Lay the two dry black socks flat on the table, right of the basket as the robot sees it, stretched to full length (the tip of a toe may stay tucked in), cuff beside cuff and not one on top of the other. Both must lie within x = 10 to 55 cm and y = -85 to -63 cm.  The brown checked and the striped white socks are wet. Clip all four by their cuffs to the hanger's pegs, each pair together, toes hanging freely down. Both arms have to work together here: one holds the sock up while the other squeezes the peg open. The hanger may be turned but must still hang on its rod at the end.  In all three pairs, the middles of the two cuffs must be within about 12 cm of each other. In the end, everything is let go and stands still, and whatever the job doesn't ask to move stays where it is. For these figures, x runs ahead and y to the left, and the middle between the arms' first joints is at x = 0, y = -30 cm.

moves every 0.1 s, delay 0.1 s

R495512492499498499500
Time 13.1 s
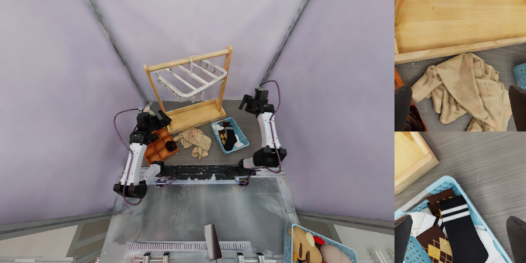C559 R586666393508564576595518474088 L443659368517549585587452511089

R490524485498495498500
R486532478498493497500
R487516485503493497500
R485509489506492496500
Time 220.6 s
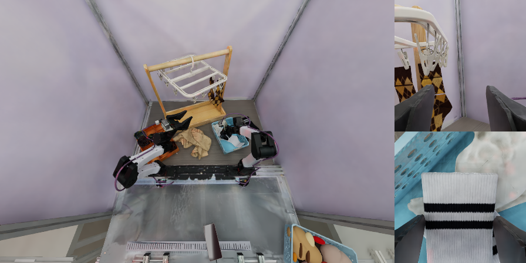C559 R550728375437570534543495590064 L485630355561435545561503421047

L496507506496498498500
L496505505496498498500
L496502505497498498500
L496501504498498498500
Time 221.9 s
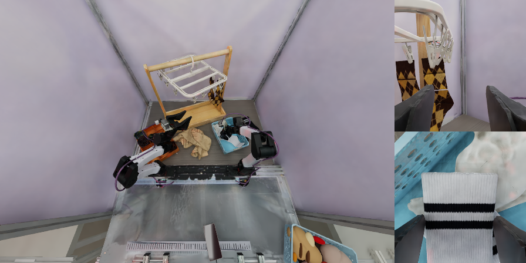C559 R550727375437571533543495590064 L484632356559436549562498422047

R506457499503500505500
R507453498503500507500
R505460497502499507500
R505455498503500509500
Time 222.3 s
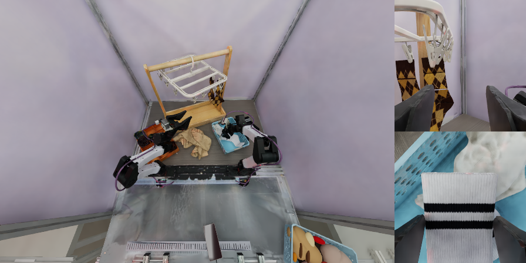C559 R552716375436567537545494589064 L484632356559436549562498422047

R504453498504500511500
R504456498504500511500
R503450499506501514500
R501448499507501517500
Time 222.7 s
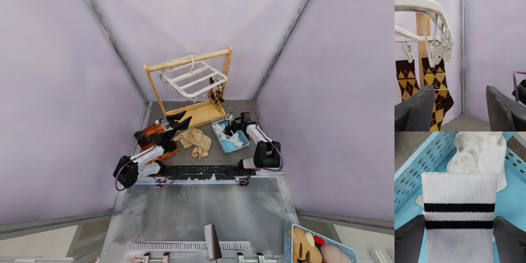C559 R554707376433561541547493588064 L484632356559436549562498422047

R500450499507502517500
R500446501508503519500
R499443502509503520500
R500445504509503519500
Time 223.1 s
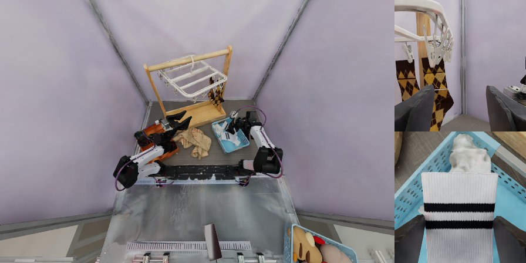C559 R556695376427548549553494585064 L484632356559436549562498422047

R499440505512503520500
R497437505513503521500
R496446504512502517500
R493450501512503518500
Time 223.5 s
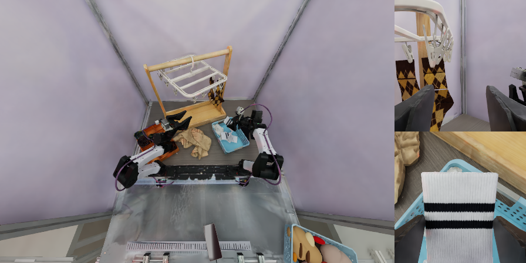C559 R556680379424529558559493581064 L484632356559436549562498422047

R490455498511504520500
R485457496513506522500
R482452496516508522500
R478450496519509522500
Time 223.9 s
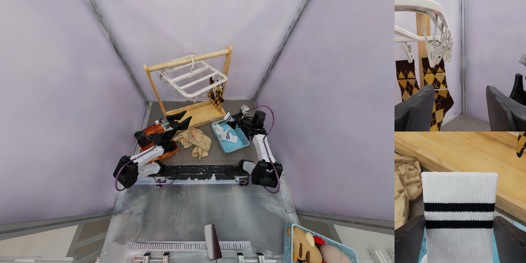C559 R552672377424510564564496577064 L484632356559436549562498422047

R477449497519510522500
R478451500519512522500
R479452503519514522500
R476456509519515521500
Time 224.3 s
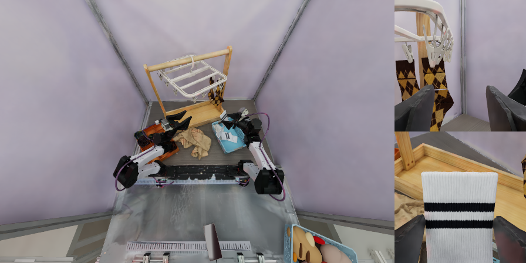C559 R541662375426487566567496574064 L484632356559436549562498422047

R475461514518517521500
R486468516514516517500
R488474521512516515500
R487478525511516513500
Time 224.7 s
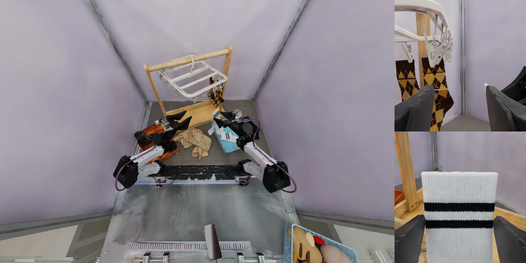C559 R529656377433471568572498569064 L484632356559436549562498422047

R480476523513515512500
R476474523514513511500 L494494495500500500494
R483465523515513511500 L490490491500500500494
R489458522516512511500 L487486488
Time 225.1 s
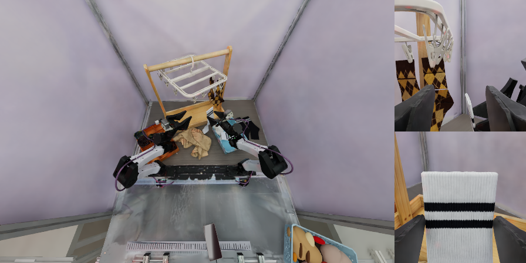C559 R518660384439466572576499565064 L484631355560436548562498422042

R493459517515511511500 L487487488
R497464515513509509500 L493494495
R499470513510507507500 L499503502496501502500
R501473512508505506500 L501508506495501502500
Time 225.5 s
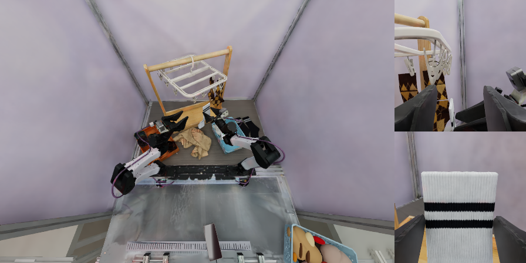C559 R513655389445458572580498560064 L480626351559433546562501422042

R501475510507504505500 L501507506496501502500
R499478509506503505500 L501506504497501501500
R499481509505503504500 L501505504497501501500
R498482509505503504500 L501504503
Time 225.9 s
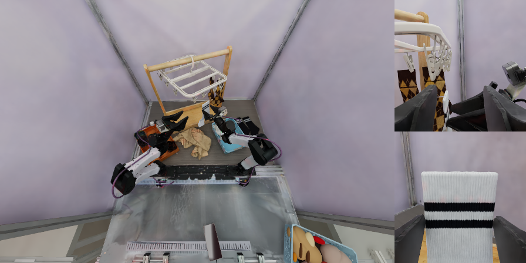C559 R512654391446456572581499559064 L480627352560435547562500421042

R499482508505503504500 L500502502
R500481506505503503500
R502481503505503503500
R503481502505503503500
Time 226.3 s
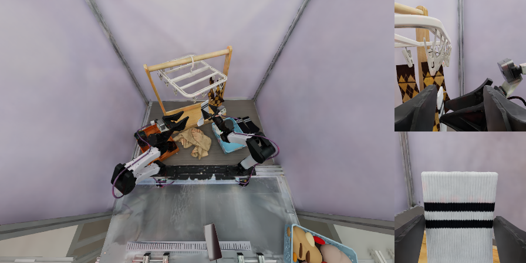C559 R511654393447456572581499559064 L480628352560436548561499421042

R503482502505502503500 L499498499
R503482502505502503500
R503484501504502503500
R503491501503502502500
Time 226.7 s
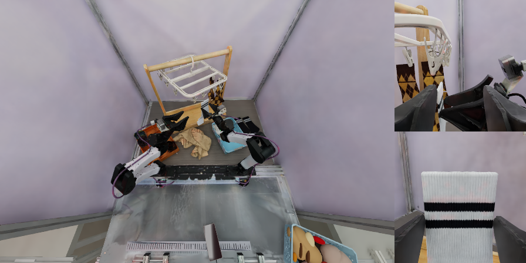C559 R511650393448452571581498558064 L480628353560436548561499421042

R502497501
hold
hold
hold
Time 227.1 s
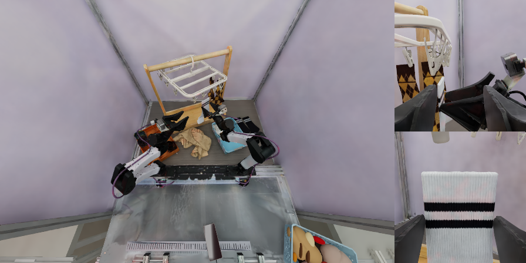C559 R512649393450451571582498557064 L480628353560436548561499421042

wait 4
R500500500 L506499513502498499500
R501500500 L513498527505496498500
R502499500 L518497539507494497500
L515502533505495498500
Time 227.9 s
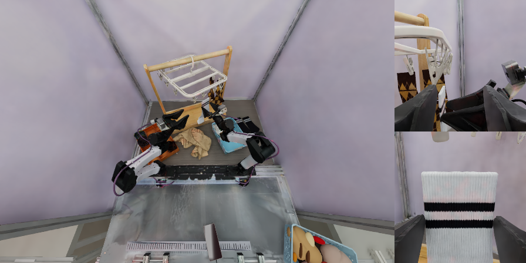C559 R512649393450451571582498557064 L484626358559434546562500421042

R503499501501499499500 L513498527506494497500
R503499501 L510485520510494495500
R504499501 L511480521511494494500
R504498501 L521493527506495496500
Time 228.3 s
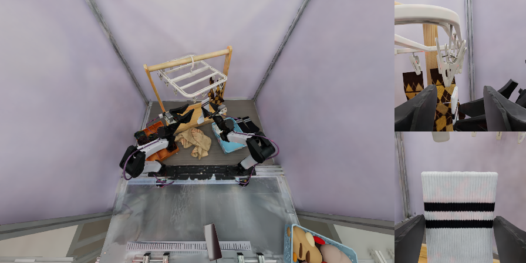C559 R512649393450451571582498557064 L489627368557433547565502424042

R506498501502499499500 L528499526503496498500
R506498501 L522496515503498498500
R506497501 L524497516502498498500
R505497500 L526499519501498498500
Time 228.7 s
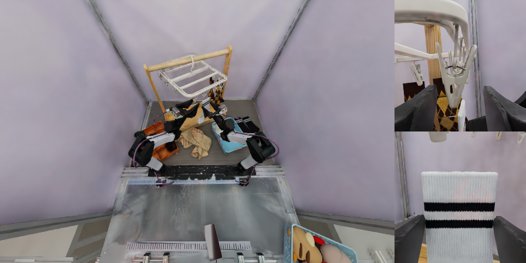C559 R513649394449451570582497557064 L496627376556430546566504425042

R505498500 L523499516501498498500
R504497500 L525505518
R504497499 L522506516
R504497499 L523501516
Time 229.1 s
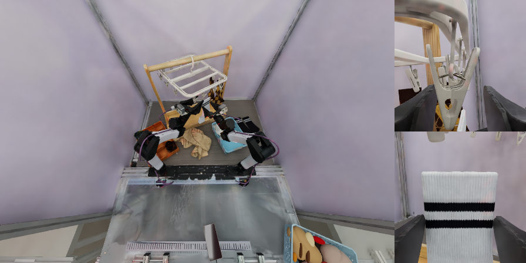C559 R513649394449451570582496557064 L503625382554429544566504425042

R504494499 L519498513500498499500
R503493499 L514497509
R502492498 L509498506499498499500
R501491498 L508498505
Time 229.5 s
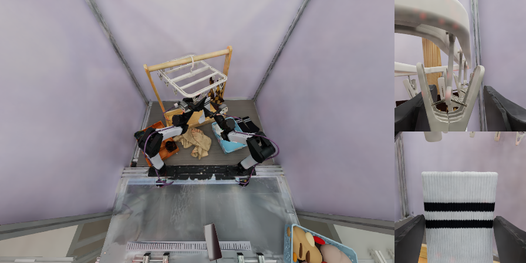C559 R514649394449450570582496557064 L506622384552426543567504426042

R502490498 L508501505498499500500
R501491498 L509502505
R501493498 L509503506498499500500
R501493499 L509507506497499501500
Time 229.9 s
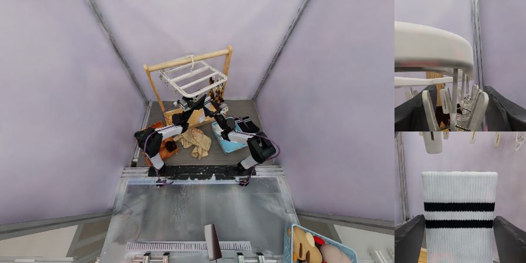C559 R514646394449449569582495557064 L506618384551424541567505426042

R500492499 L509510505497499501500
R500494500 L508511504496499502500
R500496499 L508511504496499502500
L508511504496500502500
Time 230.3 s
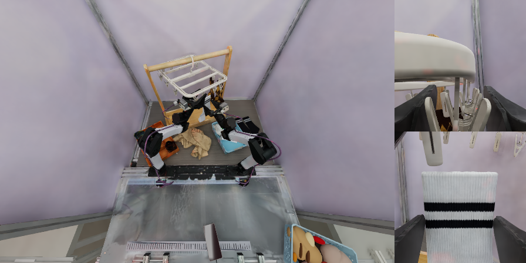C559 R514644394449448569582495557064 L506617385550424541567505426042

L508511504497500502500
L507510504497500501500
L506509503
L503506502
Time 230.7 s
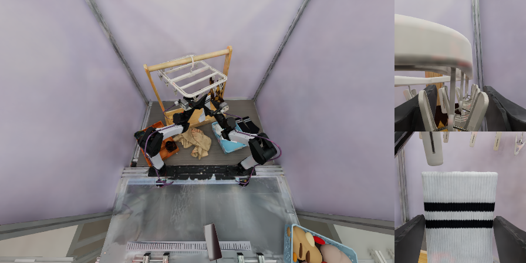C559 R514644394449449569582495557064 L508620386551426543567503426042

hold
hold
R500502501
hold
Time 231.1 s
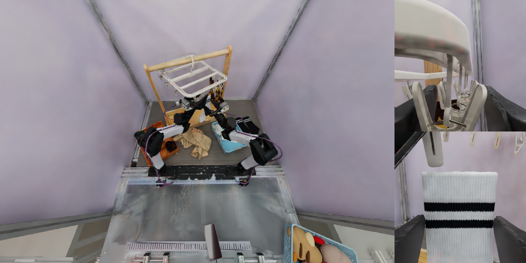C559 R514644394448450570582496557064 L508620386551426544567503426042

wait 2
L498500500499504499500
L498500500497508497500
L498500500497508497495
L499500499497508498495
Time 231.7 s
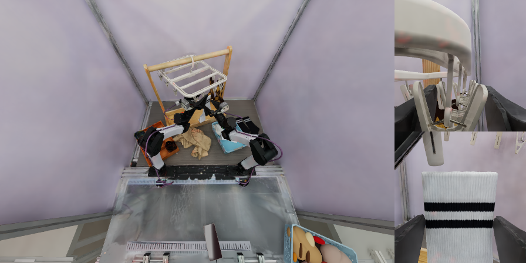C559 R514644394448450570582496558064 L509620386551426544565500424041

L498500500499505499500
L498500500499504499500
L498500500500503500475
L498500500500503500475
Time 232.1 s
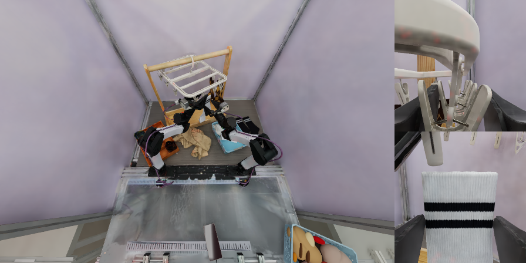C559 R514644394448450570582496558064 L508620386551426543563498422032

L498500500500502500481
L502500497501503500494
L503500496501502500495
L503501497501502501495
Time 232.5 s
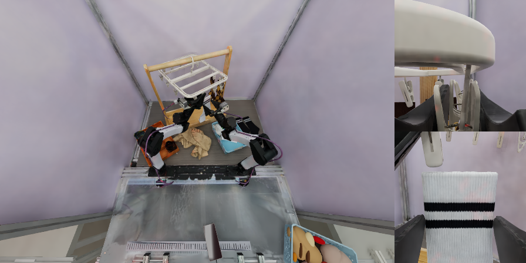C559 R514644394448450570582496558064 L507620387551426544563497422018

L503501497501502501505
L503501498
L503501498
L502501499
